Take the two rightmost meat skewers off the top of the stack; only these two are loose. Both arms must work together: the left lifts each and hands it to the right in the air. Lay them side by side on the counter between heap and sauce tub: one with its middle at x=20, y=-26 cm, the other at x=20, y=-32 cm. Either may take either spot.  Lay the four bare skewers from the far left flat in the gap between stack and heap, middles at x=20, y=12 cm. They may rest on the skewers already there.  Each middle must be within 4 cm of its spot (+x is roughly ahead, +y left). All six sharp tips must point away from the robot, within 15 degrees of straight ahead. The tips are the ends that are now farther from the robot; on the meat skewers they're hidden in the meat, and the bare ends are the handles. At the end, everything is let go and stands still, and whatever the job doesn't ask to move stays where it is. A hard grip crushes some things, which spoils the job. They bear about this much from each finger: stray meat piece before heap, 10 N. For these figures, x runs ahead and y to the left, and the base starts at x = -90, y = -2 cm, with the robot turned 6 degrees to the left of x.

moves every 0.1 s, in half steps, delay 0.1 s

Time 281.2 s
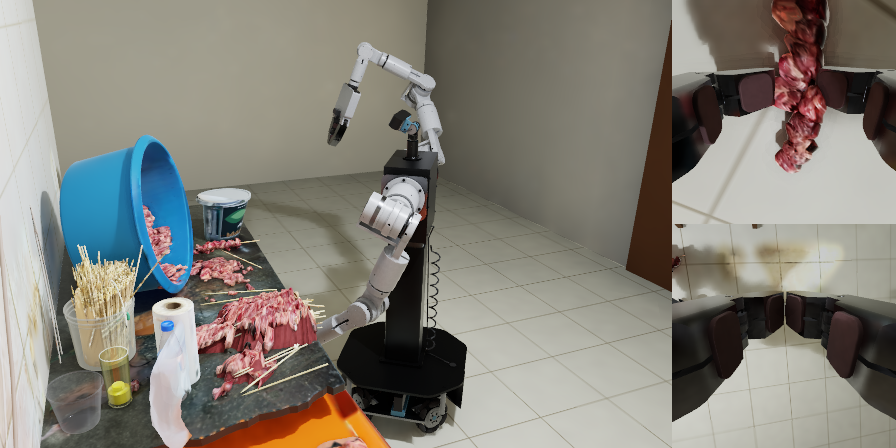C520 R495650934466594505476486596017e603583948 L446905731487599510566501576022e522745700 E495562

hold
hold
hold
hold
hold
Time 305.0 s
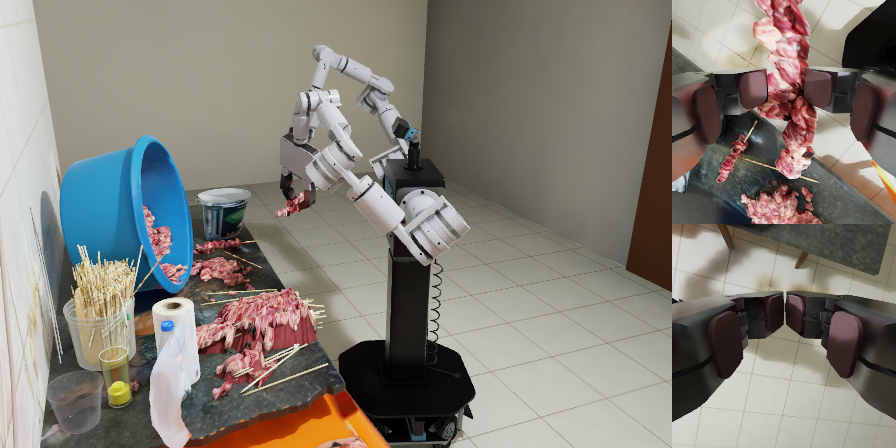C520 R452650868466594494447486584017e550583914 L463672777490591541575534443021e508597663 E495562

B500518524
B500518523
B501518524
B501518523
B501518523
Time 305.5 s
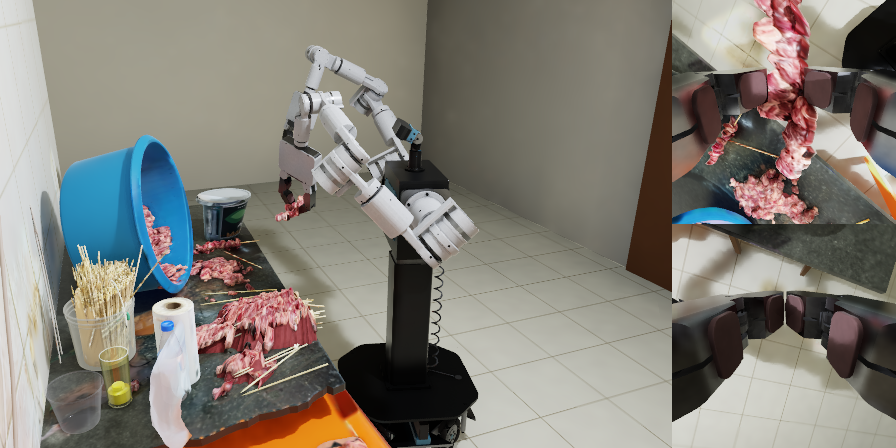C520 R447650856466594492443486581017e543583908 L463672766488591541578534447021e513597655 E495562

B500518524
B500518524
B500518524
B500518524
B500518523
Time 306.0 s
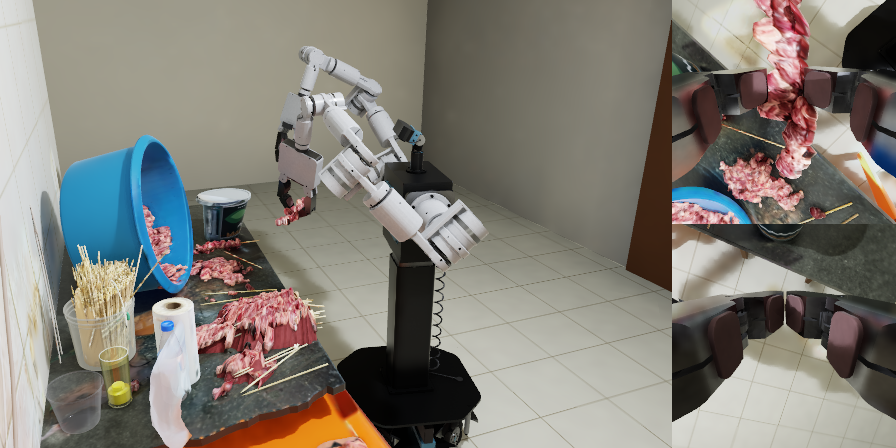C520 R443650844467594490439486578017e536583900 L463672755486591540581534451021e519597646 E495562

B500518523
B500517523
B500517523
B501517523
B501518524
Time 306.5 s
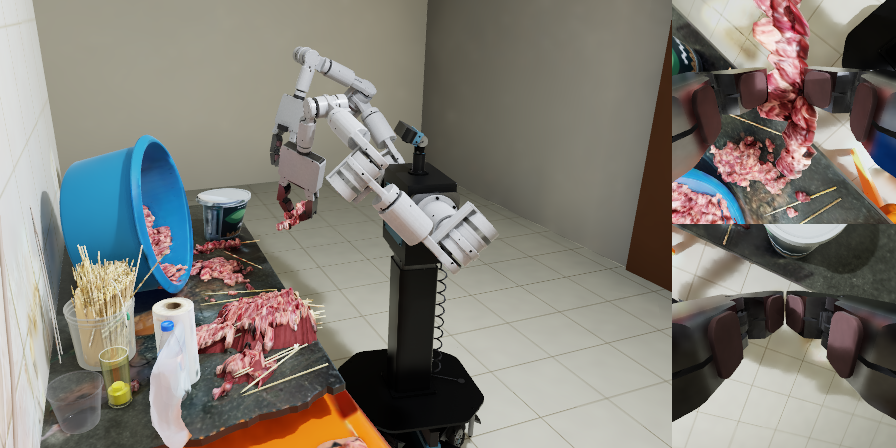C520 R439650833467594489435486575017e530583893 L464672744484591539583534455021e525597638 E495562

B501518524
B500518523
B500518524
B500513518
B501509512
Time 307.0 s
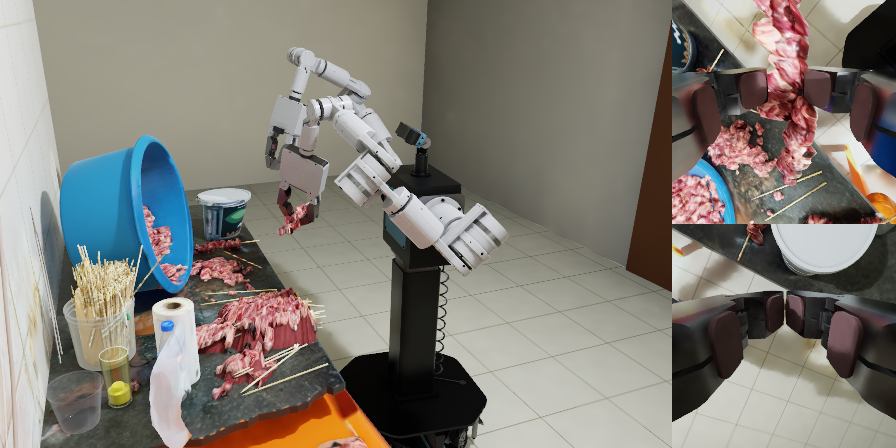C520 R436650821468594487432486572017e524583886 L465672734482591538585534459021e530597632 E495562

B501505508
hold
hold
hold
hold
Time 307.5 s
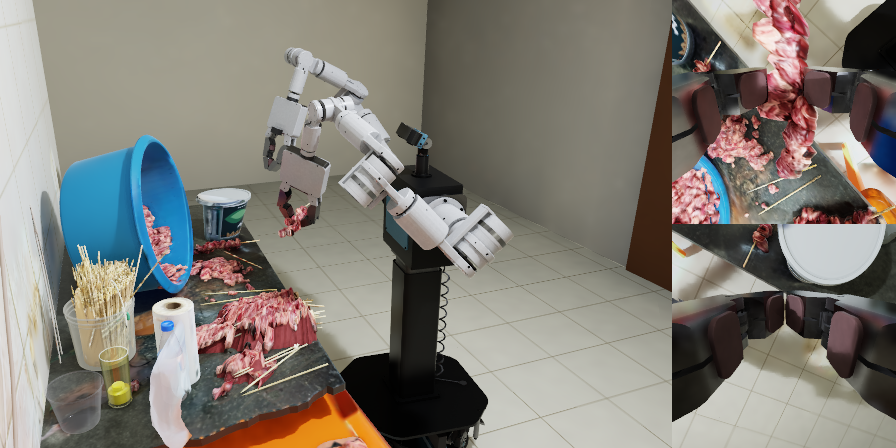C520 R435650818468594487431486571017e522583884 L465672731482591538585534461021e533597629 E496556

hold
E525340
E525340
E510383
E501453
E501491
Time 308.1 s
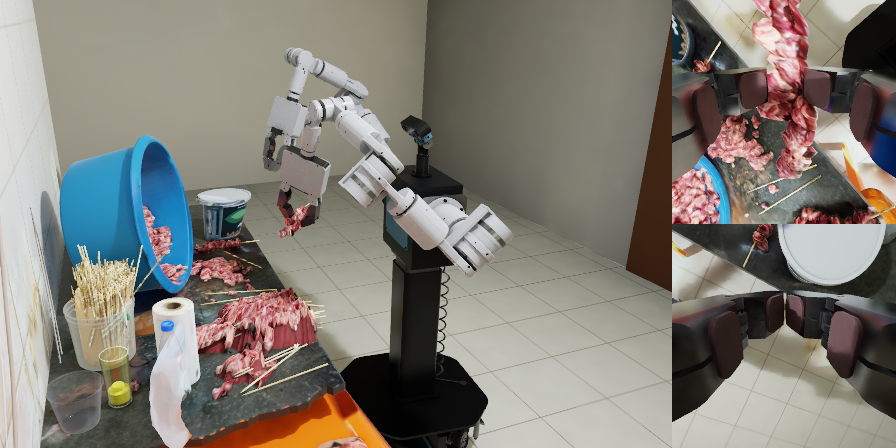C520 R435650818468594487431486571017e522583884 L465672731482591538585534461021e533597629 E500531

hold
hold
L496500501501502502500e498502491
L482502504505508505500e491514481
L465504505511514507500e479530470
L448506503516520510500e469546454
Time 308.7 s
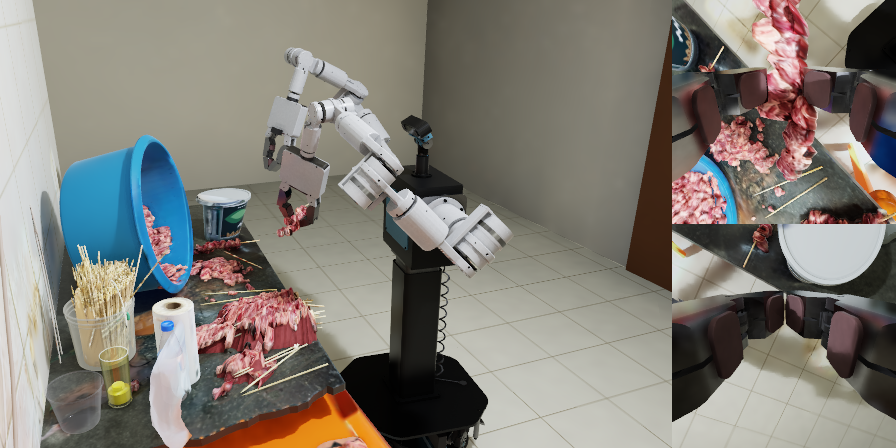C520 R435650818468594487431486571017e522583884 L462673732481589542581538456021e531601625 E500530

L433510496519524513500e465560445
L422516489520524518500e462572440
L412522483519522522500e464584434
L408528473519520524500e468592435
L406536464518518526500e476596436
